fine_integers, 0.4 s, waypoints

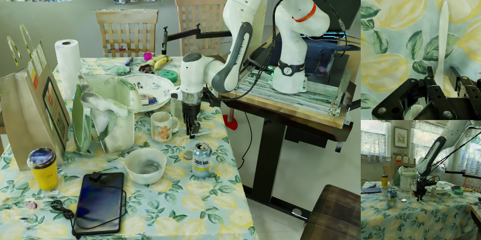R 537 -253 12, 0 0 -100, 65 76 0, 30. Camera 1551 262 830, -73 -41 -55, -49 87 1
53671,-25275,1223,-10785,-29484,-64,2988

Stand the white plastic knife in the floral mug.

53726,-25141,837,-10668,-29510,-42,2713
